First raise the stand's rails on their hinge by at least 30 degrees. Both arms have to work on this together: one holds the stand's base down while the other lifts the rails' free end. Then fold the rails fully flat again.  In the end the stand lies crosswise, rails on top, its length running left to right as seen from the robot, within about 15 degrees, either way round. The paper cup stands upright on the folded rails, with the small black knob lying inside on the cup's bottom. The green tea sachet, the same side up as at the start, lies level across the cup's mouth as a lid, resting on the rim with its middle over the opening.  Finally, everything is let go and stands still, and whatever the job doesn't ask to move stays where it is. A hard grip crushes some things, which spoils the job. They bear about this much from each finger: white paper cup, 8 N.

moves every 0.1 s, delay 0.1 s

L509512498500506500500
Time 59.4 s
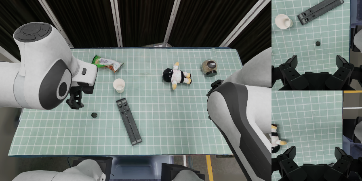C569 R575640285499600498489498401085e562553169 L449640298499600496490496401085e438553183

L519523495500512500500
L524530494500515500500
L529539492500517499500
L531543491500519499500
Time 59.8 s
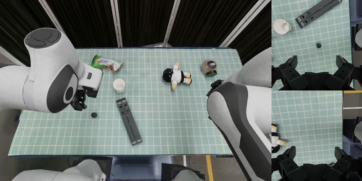C569 R575640285499600498489498401085e562553169 L454645297498600497478496402085e437552184

L529541492500518499500
L530541491500518499500
L531542491500519499500
L529539491499518498500
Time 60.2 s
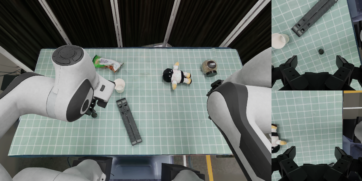C569 R575640285499600498489498401085e562553169 L463656295498600498461497408085e436551187

L530541490499518498500
L530542489499519498500
L528540489499518499500
L528542486499518499500
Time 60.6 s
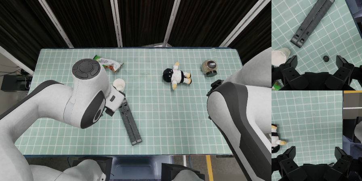C569 R575640285499600498489498401085e562553169 L471666292498600499444498417085e435549193

L528542484499519499500
L526540484499518499500
L525542482499518499500
L525543482499519499500
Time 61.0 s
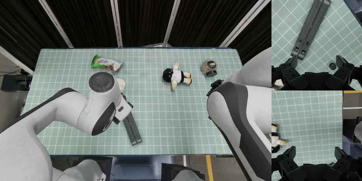C569 R575640285499600498489498401085e562553169 L478676288499600500430499429085e437547201

L523542482499517499500
L524544483499518499500
L523544484499518499500
L522543486498517500500
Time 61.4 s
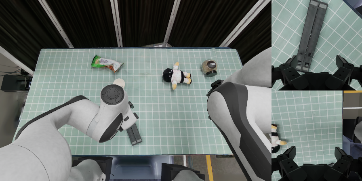C569 R575640285499600498489498401085e562553169 L485686284499600501418500443085e441546211

L516534489498512500500
L514530491498510500500
L512526494498509500500
L512523495499509500500
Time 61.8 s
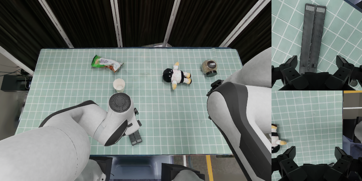C569 R575640285499600498489498401085e562553169 L489694281499600501412500452085e446545220

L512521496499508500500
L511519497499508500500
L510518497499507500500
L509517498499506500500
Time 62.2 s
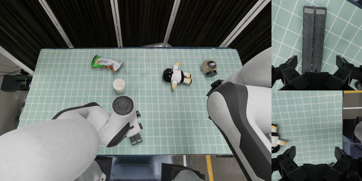C569 R575640285499600498489498401085e562553169 L491698280500600500409500458085e450546225

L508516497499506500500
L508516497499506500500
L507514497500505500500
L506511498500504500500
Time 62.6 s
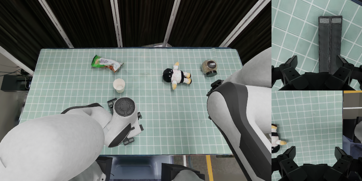C569 R575640285499600498489498401085e562553169 L492701280500600500408500462085e452547229

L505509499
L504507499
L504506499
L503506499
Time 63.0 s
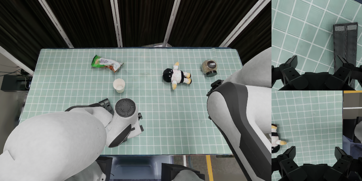C569 R575640285499600498489498401085e562553169 L493702280500600501407500463085e453547230

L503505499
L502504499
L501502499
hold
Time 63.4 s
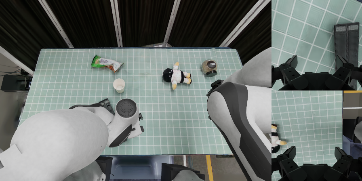C569 R575640285499600498489498401085e562553169 L493703279500600500407500464085e454547232

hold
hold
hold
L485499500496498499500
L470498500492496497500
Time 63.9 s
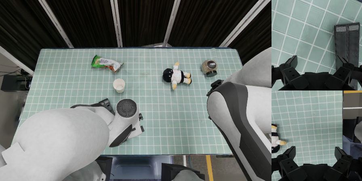C569 R575640285499600498489498401085e562553169 L493703279500600500407500464085e454547233

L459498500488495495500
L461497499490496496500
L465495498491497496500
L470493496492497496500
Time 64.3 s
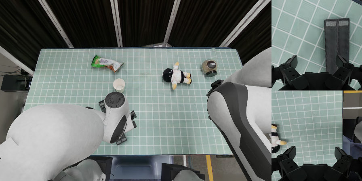C569 R575640285499600498489498401085e562553169 L483705281503599491409499459085e453547233

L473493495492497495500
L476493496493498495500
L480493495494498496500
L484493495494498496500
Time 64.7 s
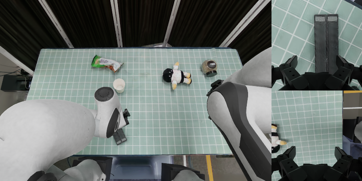C569 R575640285499600498489498401085e562553169 L476705281506599485410499456085e450547233

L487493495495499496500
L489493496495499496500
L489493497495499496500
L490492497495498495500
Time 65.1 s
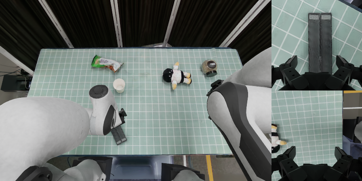C569 R575640285499600498489498401085e562553169 L473705280507598481411498455085e449547234

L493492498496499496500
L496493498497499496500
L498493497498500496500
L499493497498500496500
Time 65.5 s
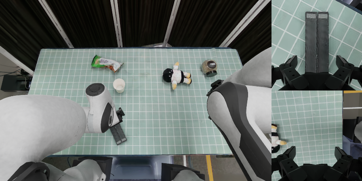C569 R575640285499600498489498401085e562553169 L471704281508598480411498455085e448547234

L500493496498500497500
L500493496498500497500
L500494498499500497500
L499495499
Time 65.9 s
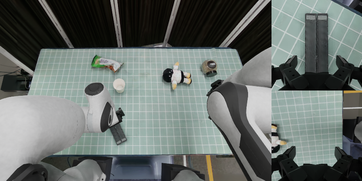C569 R575640285499600498489498401085e562553169 L471703280510597478411499455085e448547233

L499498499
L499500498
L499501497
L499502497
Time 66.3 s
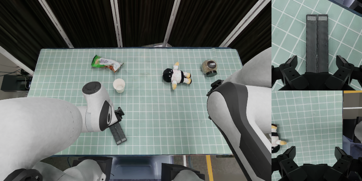C569 R575640285499600498489498401085e562553169 L471702280511597478411500455085e447546231

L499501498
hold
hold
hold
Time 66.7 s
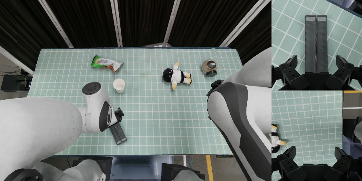C569 R575640285499600498489498401085e562553169 L471703280511597478411500455085e447547232

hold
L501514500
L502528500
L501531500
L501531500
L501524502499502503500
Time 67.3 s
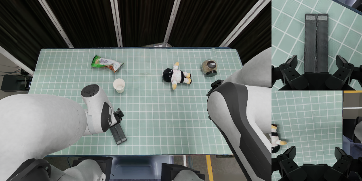C569 R575640285499600498489498401085e562553169 L470707278513597478411501454085e449548236

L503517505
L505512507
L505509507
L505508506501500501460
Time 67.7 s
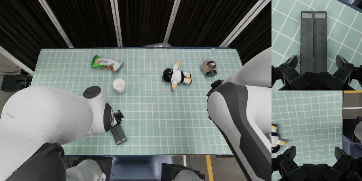C569 R575640285499600498489498401085e562553169 L470710278512597477411500455085e452549240

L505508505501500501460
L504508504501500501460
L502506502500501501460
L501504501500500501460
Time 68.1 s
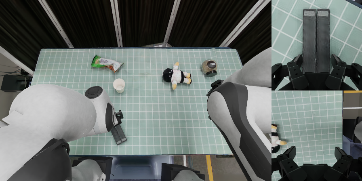C569 R575640285499600498489498401085e562553169 L471711279511597478411500455057e453550242

L500502501500500500460
L502488502500497500460e492495486
L505478504500493500460
L515477510500486500490
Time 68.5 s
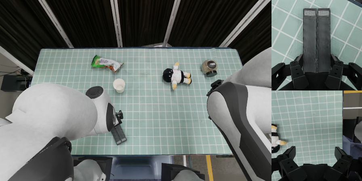C569 R575640285499600498489498401085e562553169 L472711280511597479412500453057e453550242

L524476514500480500490
L530480517499477499490
L534485517499475499490
L536489517499474499490
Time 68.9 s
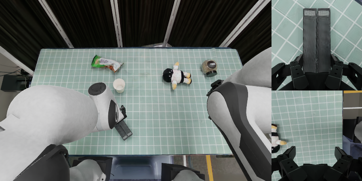C569 R575640285499600498489498401085e562553169 L479707286514597483423500437057e453549240

L536492517498474499490
L535495518498474499490
L533497520499474499490
L533498522499473500490
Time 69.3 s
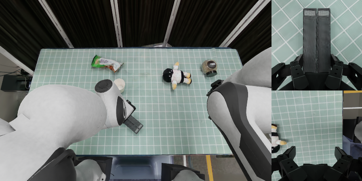C569 R575640285499600498489498401085e562553169 L489706290520597486441500419057e456550241

L532498523500473500490
L533497524500473500490
L533497525500473500490
L533497525500473500490
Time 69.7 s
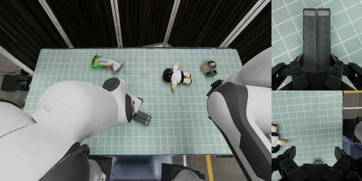C569 R575640285499600498489498401085e562553169 L499706296522597491463499407057e460552245

L533497526500473500490
L529504523500473500490
L525511521500473500490
L516512515501480500490
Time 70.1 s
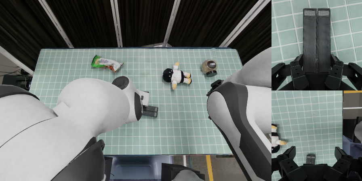C569 R575640285499600498489498401085e562553169 L508707302524597496488499401057e465555248

L508511511501488500490
L503506508501493500490
L501501508501496499490
L501499508500497499490
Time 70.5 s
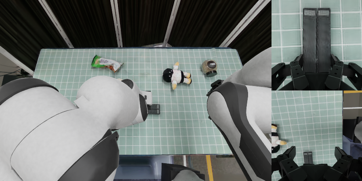C569 R575640285499600498489498401085e562553169 L510711302523597499497500400057e469558251

L500499507
R492512504500499501500 L500499506500498499528
R484524508 L500500506500498499528
R476535511501498503500 L500500506500498499528
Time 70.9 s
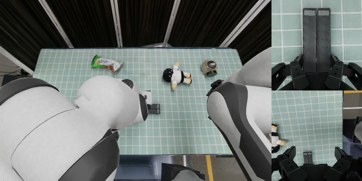C569 R574641286499600499489499401085e563552171 L511711303523597499497499400063e469558252

R471544513500498503500 L498492506500498499522
R469547513500499504500 L496483506501499499513
R470547514500499503500 L495476505501499499505
R470547514500500503500 L487467502500500497500
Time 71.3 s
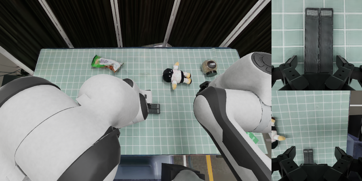C569 R566653289496600500492500400085e564550177 L511711304524597499499500400085e468558252

R470546514500500503500 L479459500500500494500
R470546514499500504500 L471454495499500492500
R470546514499499504500 L461456492499500490460
R471546515499499503500 L456460490499501489460
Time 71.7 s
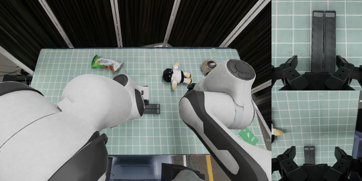C569 R558664293492600500494500400085e565547188 L506703307529596501500501400081e462554247

R471546515500499503500 L454465488499501489460
R471547514500499503500 L454473488499501489463
R470547514500499504500 L454479488499501488472
R471547514500499504500 L456483488499501488481
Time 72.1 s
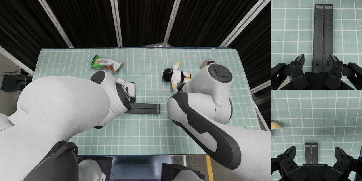C569 R550676297490599501495500400085e564545202 L492697307537593500500500400047e454550242

R472547515500498503500 L456488488499501488489
R473547516500497503500 L458490488500501488500
R474545517500497503500 L462492489500501488500
R480536514499497503500 L474492489500501490500
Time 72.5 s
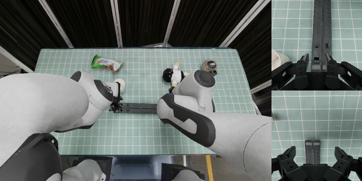C569 R542688299487599501496501400085e563546215 L478697307545589500500500400036e449549241

R483532513499497502500 L481496490500501491500
R485528513500498502500 L487499490500502491500
R486525512 L490502490500502492500
R487523510501498502500 L490504490499501493500
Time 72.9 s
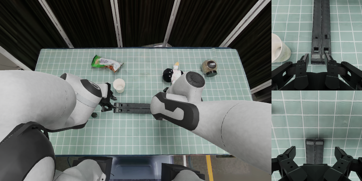C569 R538695302485599500497500400085e560548226 L472698307551586500500501400036e446549242

R488521508 L492504492499501494500
R490518508 L494503493499501494500
R491516507 L495502495499501494500
R492515507 L496501496499501494500
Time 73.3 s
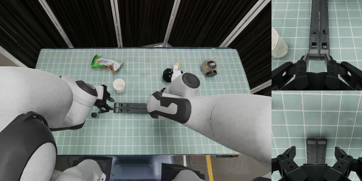C569 R536699303484599500498500400085e559550231 L469701305553585500499500400036e446550244

R492515507501498501500 L496501498500500494500
R492514506 L496500498500500495500
R494512505 L498499498500500495500
R495509505 L501497498499501496500
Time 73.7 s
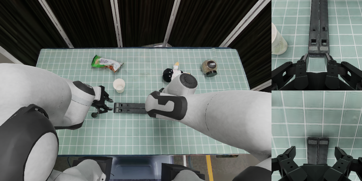C569 R535702304484599500498500400085e558551234 L467702305554584500499500400036e445550246

R496507504 L502496498500501496500
R497506504 L503495497500501496500
R497506504 L503495497500501496500
R497506503 L503495497499500496500
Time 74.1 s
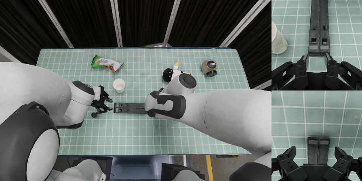C569 R534702304483599500499500400085e558552235 L467702305555584499499500400036e445551247

R497506503 L502495497500500497500
R498504502 L501496498
R499502501 L501496499
L501497499
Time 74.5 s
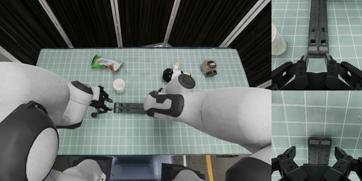C569 R534704305483599500499500400085e558552237 L467702305557582499499500400036e445551247

L501497499
L500497499
L500497499
L500498499
L500499498
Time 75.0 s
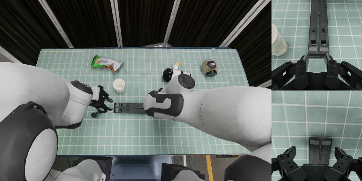C569 R534704305483599500499500400085e558553237 L468701305557582500499500400036e445551247

L500500497
L500500497
L500500498
hold
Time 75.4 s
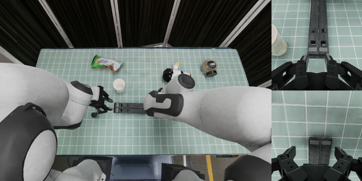C569 R534704305483599500499500400085e558552237 L468701305557582499499500400036e445550246

hold
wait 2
R499505497 L501506499
R498511495500501501500 L502510498499501500500
R498515493 L503513498
